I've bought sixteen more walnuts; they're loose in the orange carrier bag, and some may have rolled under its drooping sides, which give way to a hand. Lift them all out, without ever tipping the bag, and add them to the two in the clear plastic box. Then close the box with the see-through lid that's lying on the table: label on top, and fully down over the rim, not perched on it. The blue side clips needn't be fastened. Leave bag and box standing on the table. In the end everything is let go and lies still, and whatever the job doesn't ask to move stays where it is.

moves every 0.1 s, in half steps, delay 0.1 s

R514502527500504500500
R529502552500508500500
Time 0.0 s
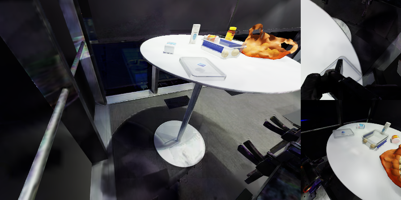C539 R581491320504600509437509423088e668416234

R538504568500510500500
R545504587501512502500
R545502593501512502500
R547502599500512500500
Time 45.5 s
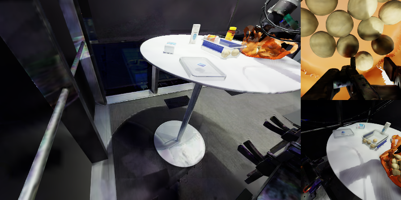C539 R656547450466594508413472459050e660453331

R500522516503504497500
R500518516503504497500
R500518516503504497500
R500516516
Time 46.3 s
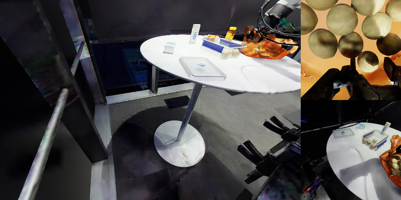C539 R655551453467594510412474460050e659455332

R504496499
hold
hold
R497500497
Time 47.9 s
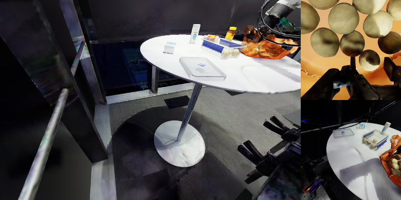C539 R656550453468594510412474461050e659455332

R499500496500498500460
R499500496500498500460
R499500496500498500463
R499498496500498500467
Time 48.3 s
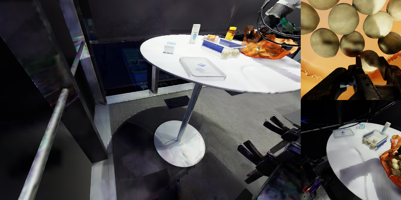C539 R656551453468594510412474461033e659455332

R499498496500498500467
R499498496500498500467
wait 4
R513460494
R528420490
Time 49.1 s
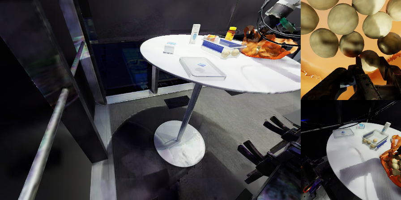C539 R655550453468594510412474460033e659454331

R544378486499510498490
R558350484496520495490
R552340477491534490490
R540340472488544487490
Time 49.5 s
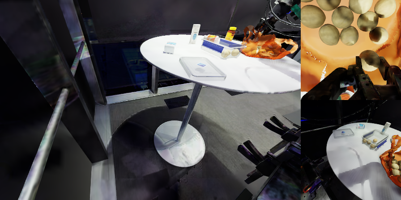C539 R660535451467594511411473463033e660448328

R495362468485552485490
R457384466485554483490
R426428467485552483490
R414460468485550483490
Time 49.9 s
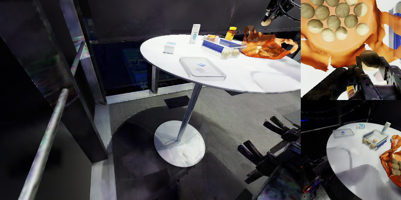C539 R659513447474596511404475485033e657439321

R425484471487544485490
R431496476489544484490
R434500481491544484490
R442500487494542485490
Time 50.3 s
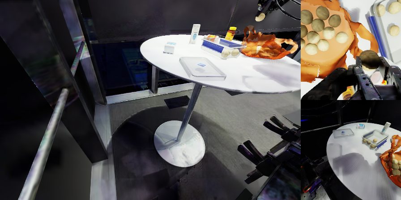C539 R644509441481598508402480506033e649434317

R435498491496542485490
R431496492496544485490
R434496494496542487490
R429500493496542487490
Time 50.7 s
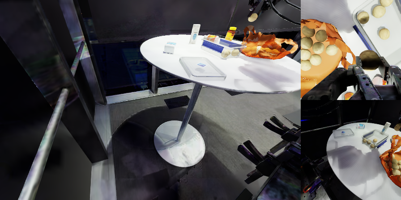C539 R632510438487599505404486524033e644433315

R429506491496542487490
R426510490494542485490
R433528492494540485490
R438546495494538485490
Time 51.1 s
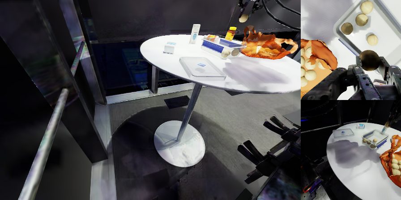C539 R618511435491600503409491541033e638433314

R446564501494536485490
R467556507496528487490
R482568516499524488490
R494576523501520489490
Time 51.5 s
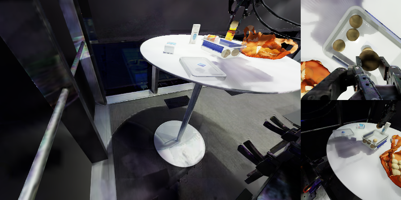C539 R609518431496600499415497553033e633435315

R499586525504520491490
R499576527506516492490
R499570527506512492490
R499558527507510494490
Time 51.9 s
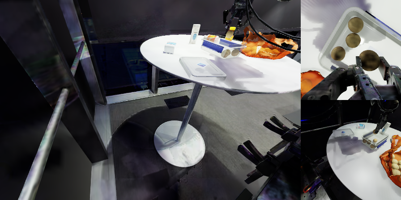C539 R608530430498600497419500558033e631438317

R501550527507508496490
R501544527507508496490
R499538525507506496490
R497532526507506496490
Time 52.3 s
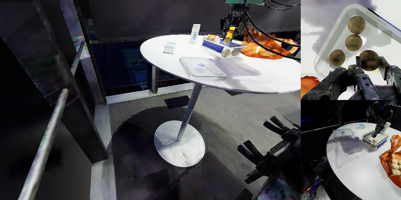C539 R609537430499600496419501559033e631440318

R497528526508506498490
R497524526508506498490
R497524526508506498490
R494524524508506498490
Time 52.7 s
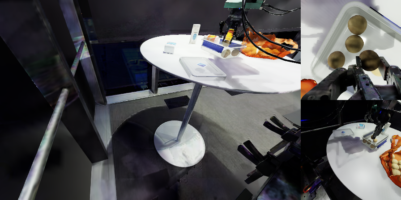C539 R609540431499600497419501559033e630441319

R494522524508506498490
R494516524508506498490
R494510524508506498490
R495508526506506498490
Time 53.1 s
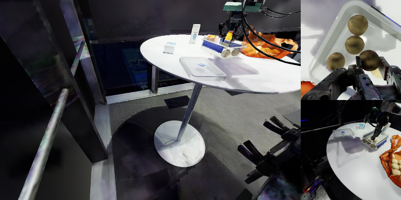C539 R609542430499600497419501559033e630441319

R495506526506506498490
R495506526506506498490
R494506524506506498490
R495504520504504499490
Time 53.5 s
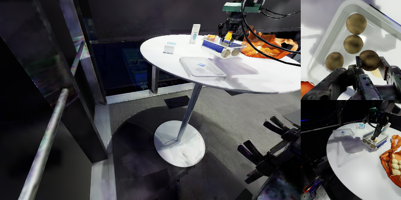C539 R609543431499600498420501560033e630441319

R498502515
R498500509
R499498504
hold
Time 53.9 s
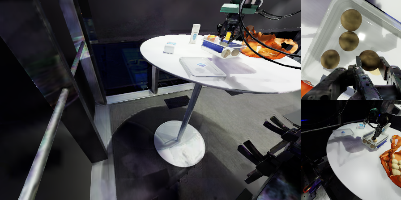C539 R608544434500600500421500561033e629443320

hold
R499498496
R501500496
R501500496
R501500496
R501500496
R501500496
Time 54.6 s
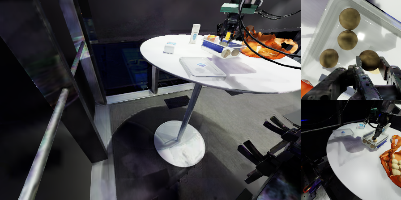C539 R608543434500600500421500562033e629443321

R501500496
R501500496
R501500496
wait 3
R499498498500500500524
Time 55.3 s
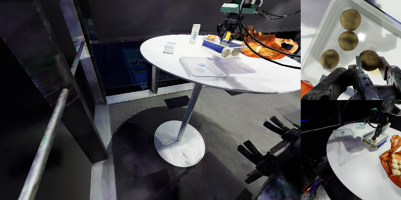C539 R608543434500600500421500562033e629443321

R499498498500500500524
R499498498500500500524
R499498498500500500516
R499498498500500500507
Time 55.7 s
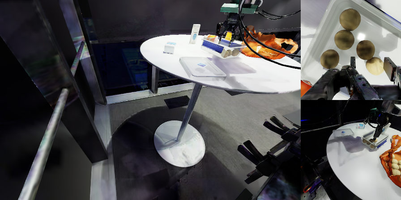C539 R608543434500600500421500562054e629443321

hold
hold
hold
hold
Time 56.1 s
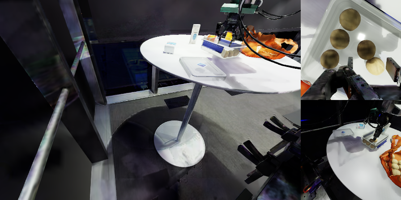C539 R608543434500600500421500562057e629443320

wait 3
R501458498
R501416498
R504374501499512502500
R509348504497524505500
R527356507496538507500
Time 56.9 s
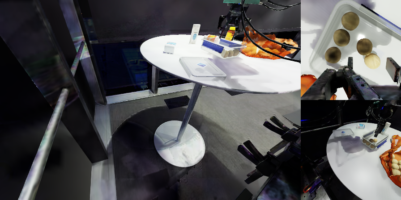C539 R608533433499600499422500563057e630440319

R543374511494546510500
R565410515493550510500
R578438519493552510500
R562468520494540508500
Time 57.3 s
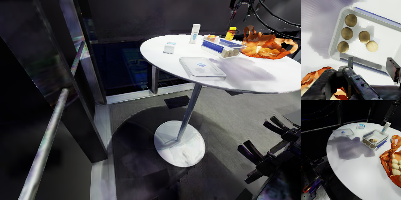C539 R614512433494600497437499578057e634436316

R566486521494542508500
R570494520494546508500
R581500523492552508500
R590502524492554508500
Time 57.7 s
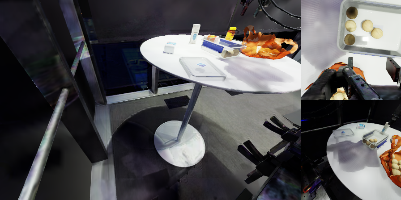C539 R625508434488599495454499589057e639436317

R594504525491556511500
R593508528491556511500
R594512530491556511500
R594514532490556509500
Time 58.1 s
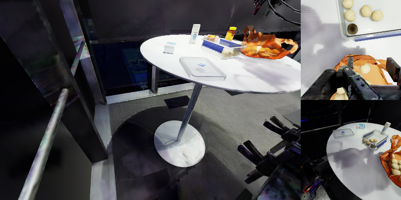C539 R639507435481598495479501598057e644437319

R592524532490556509500
R590532533490556509500
R564530530493540506500
R552550529493540506500
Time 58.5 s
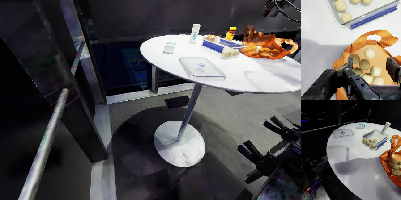C539 R653509437474596497504505600057e650439321

R544568529493542506500
R533564528495536504500
R523580529497538503500
R510592526497540505500
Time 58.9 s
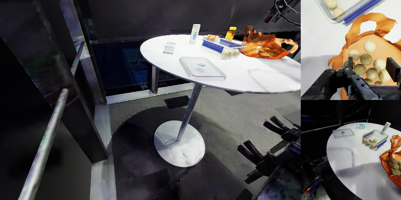C539 R658516438470595497520509597057e652441323

R500592523497540505500
R491600519497534503500
R482602516497528503500
R473600516498524501500
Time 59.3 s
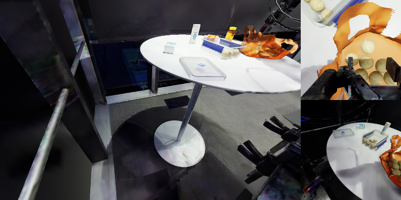C539 R658527440466594500535513593057e652443325

R477582515500520500500
R482574516502514499500
R485564515502510499500
R487558514502508499500
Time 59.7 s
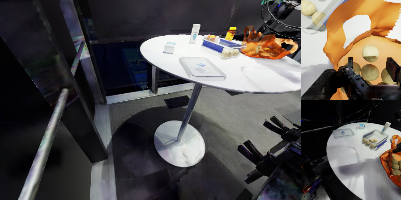C539 R654538440465594501540514590057e650445326

R490554515501508498500
R492548515501508498500
R494542514503508497500
R494538514504506499500
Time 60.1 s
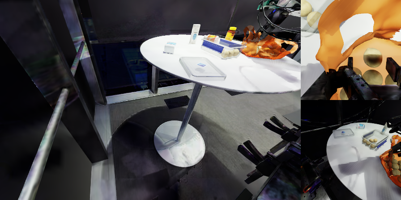C539 R652544440465594500541515590057e649447327

R496536514504506499500
R496536514502506499500
R496536514502506499500
R497532513502506499500
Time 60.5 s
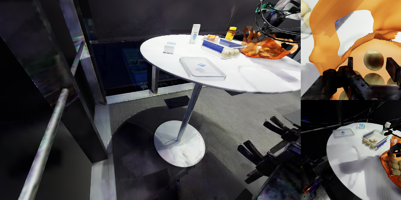C539 R651547440465594501541515590057e649448328

R498528515504506499500
R500522515503506497500
R502520514503504497500
R501518512
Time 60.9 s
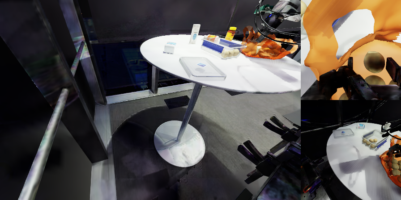C539 R650548440465594501542515590057e648448328

R503518512
R503516510
R502512506
R501506504
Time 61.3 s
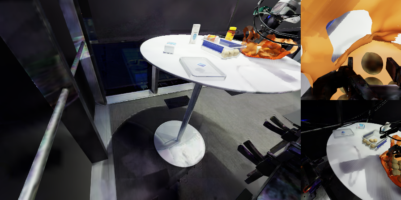C539 R650550442466594502543513589057e648449329

hold
hold
R502496501
R502496499
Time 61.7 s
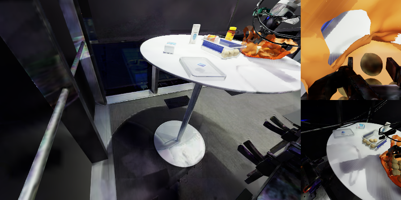C539 R651551442466594503544513589057e648449329

R502496499
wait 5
R500498500500500500460
R499498498500500500460
R499498498500500500460
R499498498500500500460
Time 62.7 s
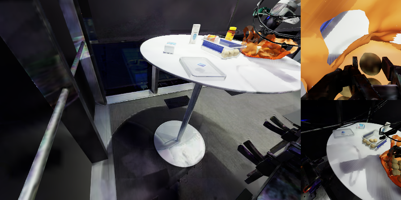C539 R651551442466594503544513589040e648449329

R499498498500500500465
R501500498500500500465
R501500498498500501465
hold
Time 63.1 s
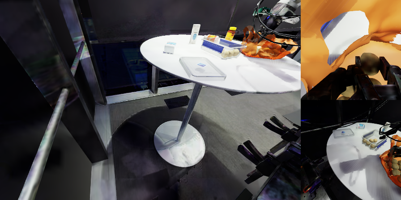C539 R651550442466594503544513589035e649449329

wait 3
R512462497
R526426495
R542386494501494498490
R552360494503488495490
R547350491504478491490
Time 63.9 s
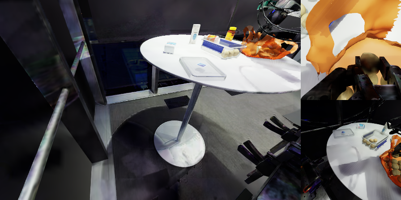C539 R654541442466594503543513590035e650447327

R538350489503470487490
R495366491504460484490
R459380493505456482490
R427422498505456482490
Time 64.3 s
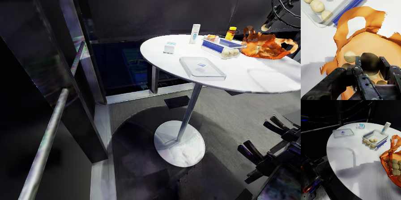C539 R658517440471596501532509594035e652441323

R406458499506458484490
R400484499504460484490
R431500499503470489490
R435506498503470489490
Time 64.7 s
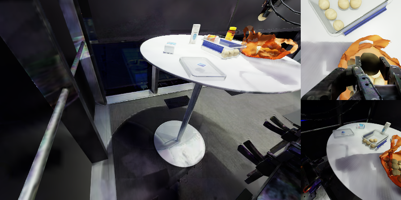C539 R645508440478598499516505599035e647440322

R433506498503468489490
R419504500505464488490
R434504502506472490490
R428504504506470490490
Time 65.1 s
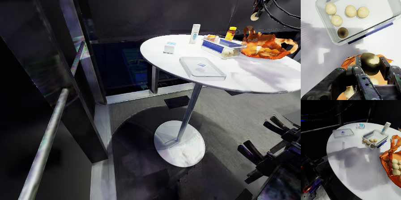C539 R635508439483599497503504600035e643440321

R424504505505468488490
R415504507507466488490
R434506508506472490490
R430516509506472490490
